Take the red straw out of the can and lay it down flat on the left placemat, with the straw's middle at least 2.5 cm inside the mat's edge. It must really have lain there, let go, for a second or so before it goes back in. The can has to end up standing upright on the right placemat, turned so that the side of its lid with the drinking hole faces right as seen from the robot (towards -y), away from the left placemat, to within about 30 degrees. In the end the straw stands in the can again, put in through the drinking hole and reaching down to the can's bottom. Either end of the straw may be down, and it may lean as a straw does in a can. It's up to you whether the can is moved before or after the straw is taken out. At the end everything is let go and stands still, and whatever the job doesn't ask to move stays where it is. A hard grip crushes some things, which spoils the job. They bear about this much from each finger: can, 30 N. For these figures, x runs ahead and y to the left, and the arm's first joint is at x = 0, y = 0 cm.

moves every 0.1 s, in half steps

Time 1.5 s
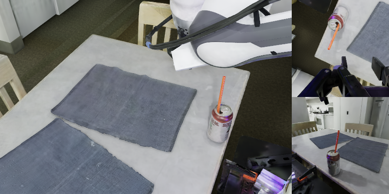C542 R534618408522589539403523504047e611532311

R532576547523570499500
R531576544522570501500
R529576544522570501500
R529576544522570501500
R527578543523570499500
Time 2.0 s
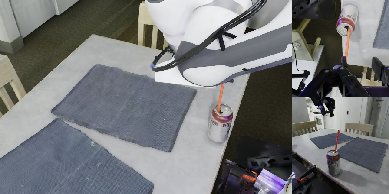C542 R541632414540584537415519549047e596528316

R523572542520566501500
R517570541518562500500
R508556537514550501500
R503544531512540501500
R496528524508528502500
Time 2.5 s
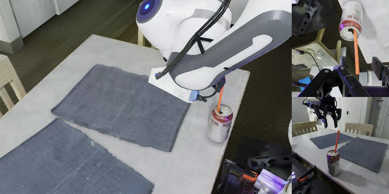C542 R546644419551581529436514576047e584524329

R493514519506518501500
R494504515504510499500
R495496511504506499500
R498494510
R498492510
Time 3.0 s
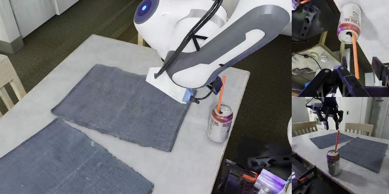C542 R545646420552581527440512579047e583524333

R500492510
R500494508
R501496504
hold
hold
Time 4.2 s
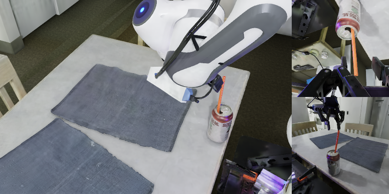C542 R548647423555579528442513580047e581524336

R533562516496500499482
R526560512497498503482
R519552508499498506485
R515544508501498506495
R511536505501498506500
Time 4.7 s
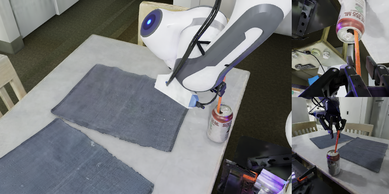C542 R553654425557578526443515581029e580524344

R509532504501498506500
R510530502501498506500
R510530502501498506500
R512530503499498506500
R510526502499498506500
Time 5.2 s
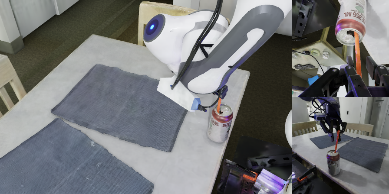C542 R555657426557578527443515580029e579524348

R506520499499498506500
R502516499500498508500
R500514498500498508500
R500512498501498506500
R503512497501498506500
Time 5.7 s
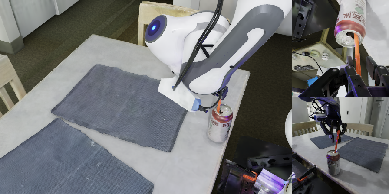C542 R555659427556579526442514580029e579524349

R503510497
R502504499
hold
R500496500
R500494500
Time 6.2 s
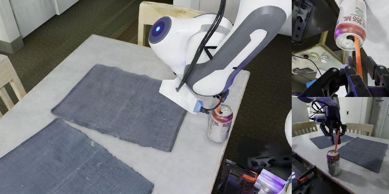C542 R555660426554580526442513580029e580524349

R500494500
R500494498
R500496498
hold
hold
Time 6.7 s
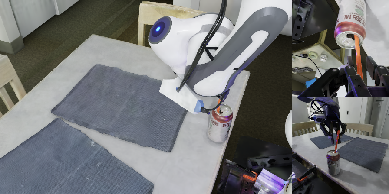C542 R555660426554579527441513580029e580524347

hold
hold
hold
R498502500498500500470
R498502500498500500470
R498502500498500500473
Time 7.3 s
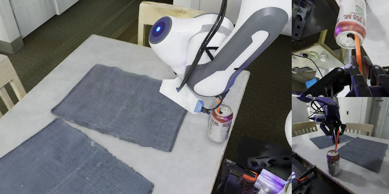C542 R555660426554579527441513580012e580524347

R498502500498500500483
R498502500498500500492
R498502500498500500493
R498502500498500500493
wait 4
R500476498
R503452497
R506426499
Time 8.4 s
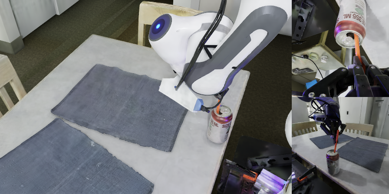C542 R555658426554580525441514580007e580524346

R511402507
R512386511
R513382513
R513380513
R515384514
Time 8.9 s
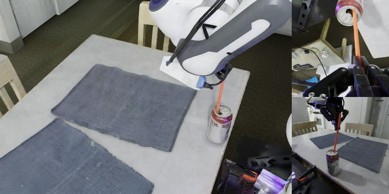C542 R555641429554580526441514580007e584524334

R516386518500498502493
R518388521495496505493
R494422507483492512493
R469454493473486520493
R445494473466484523493
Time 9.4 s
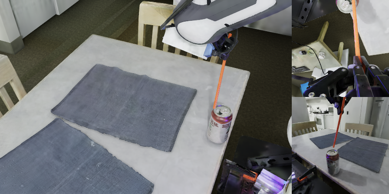C542 R553628431546586522436516575007e588525327

R433518462466484523493
R437528463469486517493
R433538464469488517493
R428542467469488517493
R429542469471488518493
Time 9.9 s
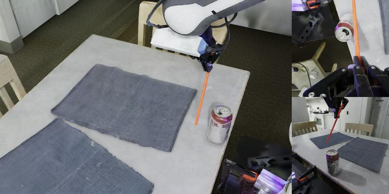C542 R541634424534594507428521566007e588524333

R424544472473488520493
R422548473473488520493
R420548473472488522493
R418550473472488522493
R416552472474488523493
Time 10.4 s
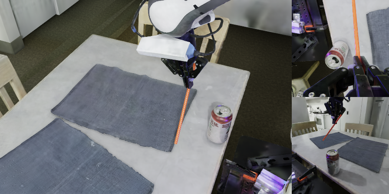C542 R528643416523597492420523555007e585523343

R416552472475488521493
R437540481482490516493
R435540481482492516493
R431542480481492518493
R424546474479490520493
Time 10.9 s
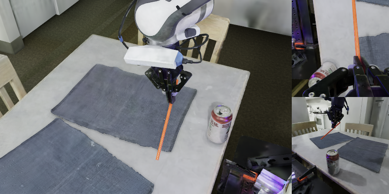C542 R516651410514597479414522547007e580524353

R437538481482492514493
R435540481482492514493
R429542477482492516493
R421546471479492520493
R435538479484494515493
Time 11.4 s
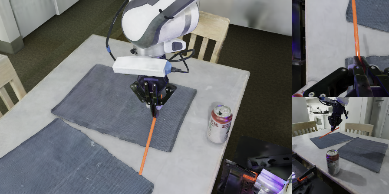C542 R505659404507594467410520539007e575527363

R434540476484492515493
R428542475484492517493
R417546468481492518493
R432536476484494515493
R430540473484494515493
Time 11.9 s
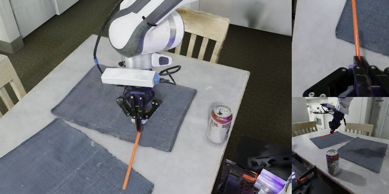C542 R494667398501590457407516532007e568531372

R426540472482494514493
R418544466482492516493
R430536473484494515493
R426538472484494515493
R425540470484494517493
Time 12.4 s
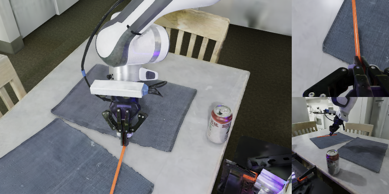C542 R484675392497585447404513525007e562538382

R416542466482494516493
R428534473487496513493
R428540475484496515493
R428546475484494517493
R428548475484494517493
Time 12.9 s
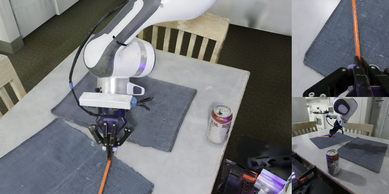C542 R473683385494578438402507519007e555548390

R435544479486496515493
R447542488489498512493
R458538494491500510493
R467532500494500509493
R472526504494500507493
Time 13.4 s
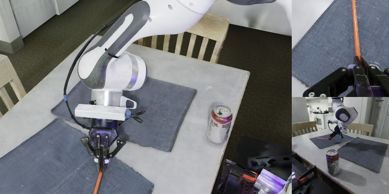C542 R468692382492573432401504515007e551557397

R476520505496502507493
R478516505497502505493
R480514506499502506493
R482512506
R484512507499502506493
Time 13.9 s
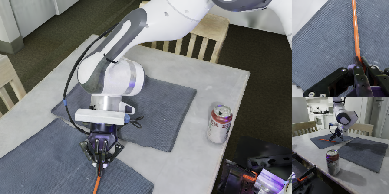C542 R466696382491571430401502514007e549562399

R484508507
R486502507
R488498507
R488494507
R490492508
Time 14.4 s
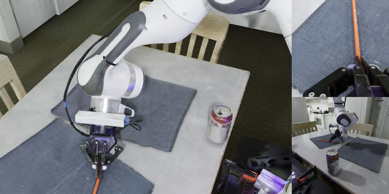C542 R465698381491570429401501514007e548564400

R490492508
R492492506
R495494505
R498494501
R500494500
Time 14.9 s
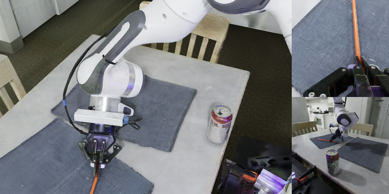C542 R464697383489570430401500515007e548564400

R502494499
R502494499
R502496499
R504496499
R504496499
R504498499
R505498497
R505500497
R505500497
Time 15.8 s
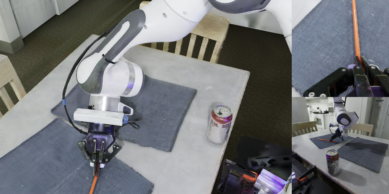C542 R464697382489571430401500515007e548563400

hold
hold
hold
hold
hold
R500500500500500500527
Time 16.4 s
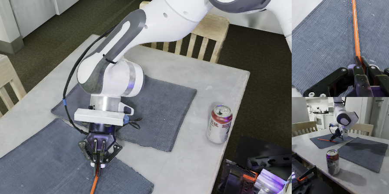C542 R464697382489571430401500515007e549563400

R500500500500500500527
R500500500500500500526
R500500500500500500517
R500500500500500500508
hold
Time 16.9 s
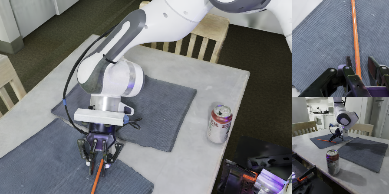C542 R464697382489571430401500515034e549563400

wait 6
R522482509
R545462519
R582432534510486500540
R611408543520474501540
R635388546529460501540
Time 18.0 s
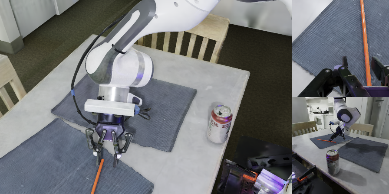C542 R473690388491574433401498511050e555555397

R649380547537452500540
R655378549539448499533
R659380550542448497524
R666392554544446498515
R670402556543446500507
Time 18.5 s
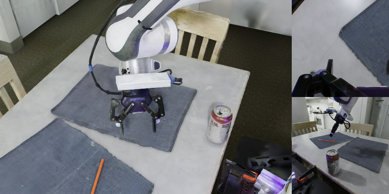C542 R497670398506588453402496481088e568534377

R677426558542446506500
R681444561540446512500
R681468567540446515500
R680484571539448517500
R677494570539448519500
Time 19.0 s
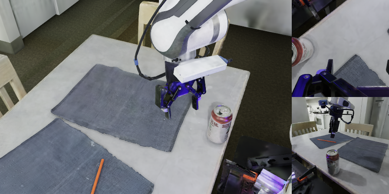C542 R529663409509597476413496452088e581524354

R673498569539446519500
R653498565537450519500
R634496558533454516500
R595492543526464510500
R564490534519472507500
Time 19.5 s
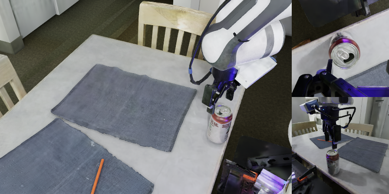C542 R555665419501600495427498432088e590523340

R531488526514480503500
R511488521508486502500
R504488519506490499500
R500490518504492499500
R500490518504494499500
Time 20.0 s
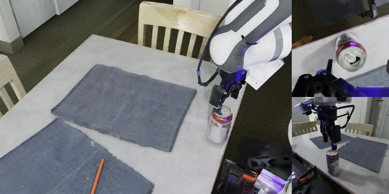C542 R558665419500600499430499428088e591523337

R500490518504494499500
R498492516502494500500
R497492514
R494494509
R493498504
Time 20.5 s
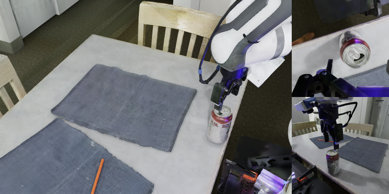C542 R559663422500600501432500426088e592523337

R494500501
R495502497
R497504497
R499504498
R500504498
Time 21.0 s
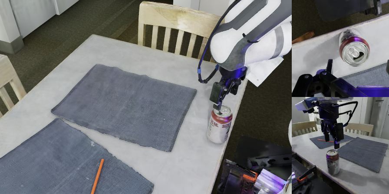C542 R558663422500600501433500426088e592523337

hold
hold
hold
hold
hold
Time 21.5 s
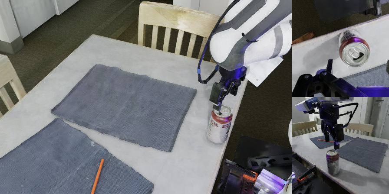C542 R558664422500600500433500426088e591523339

hold
hold
R502528500500496498500
R502558500500490500500
R501562502502488500500
R501574504502490500500
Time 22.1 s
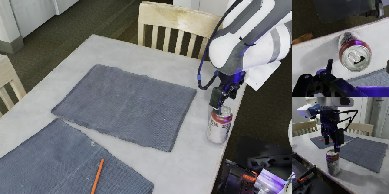C542 R558669421501600498435499424088e590523344

R501574504504494501500
R501568504
R501554504
R503538503
R503524505
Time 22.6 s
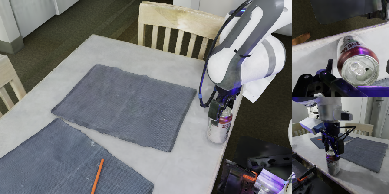C542 R558679421501600498437499422088e586523356

R503514507
R502508509506502501476
R502506509506502501476
R502504509506502501479
R502502511506502501490
